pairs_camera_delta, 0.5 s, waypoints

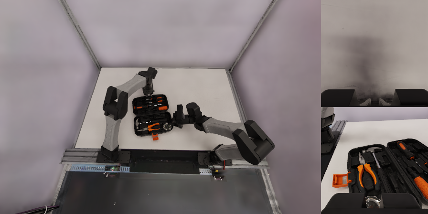R 60 109 843, -90 12 42, 12 -86 50, 2. L -89 -91 980, -7 9 99, 99 -13 8, 16. Camera 843, 0 -49 -87

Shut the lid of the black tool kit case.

R: position x=+0 y=+0 z=+0 grip=+1 | L: position x=+1 y=+5 z=+0 rotation rx=-0.1 ry=-0.3 rz=-0.4 grip=+15
